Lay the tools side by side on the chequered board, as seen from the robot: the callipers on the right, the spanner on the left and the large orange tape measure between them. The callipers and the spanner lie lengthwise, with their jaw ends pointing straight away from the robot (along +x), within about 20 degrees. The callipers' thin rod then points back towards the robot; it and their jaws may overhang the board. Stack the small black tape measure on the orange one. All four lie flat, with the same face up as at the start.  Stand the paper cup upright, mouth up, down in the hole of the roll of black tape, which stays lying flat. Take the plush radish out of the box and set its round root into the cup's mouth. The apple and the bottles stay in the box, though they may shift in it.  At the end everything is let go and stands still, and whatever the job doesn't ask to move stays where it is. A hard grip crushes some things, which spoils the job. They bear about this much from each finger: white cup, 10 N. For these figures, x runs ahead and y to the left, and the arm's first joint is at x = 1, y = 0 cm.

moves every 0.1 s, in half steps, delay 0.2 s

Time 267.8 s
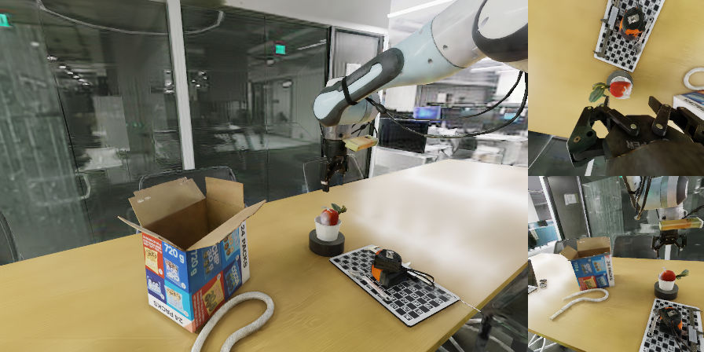C517 R557579454500600500430500429088e598484344

hold
hold
hold
hold
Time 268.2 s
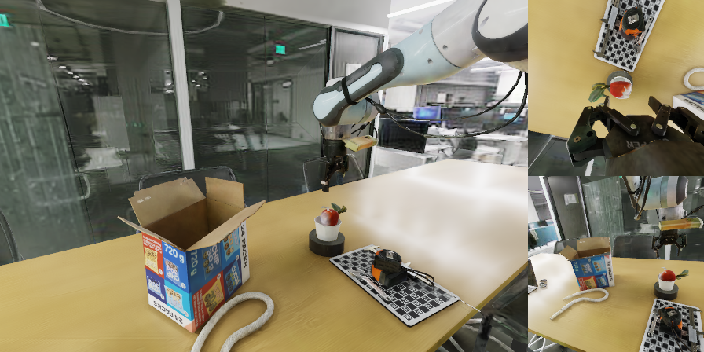C517 R557579454500600500430500429088e598484344

done
